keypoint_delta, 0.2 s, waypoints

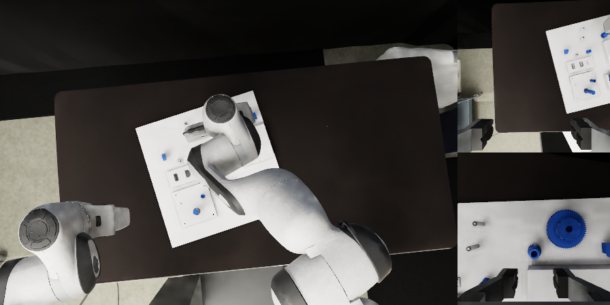R -25 1215 190, -3 100 -1, 96 3 29, 36. L -323 993 -55, -2 100 1, 100 2 7, 78. Camera 1285, 0 99 10, 100 0 0

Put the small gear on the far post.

R491509509502501499510498504 L500500500
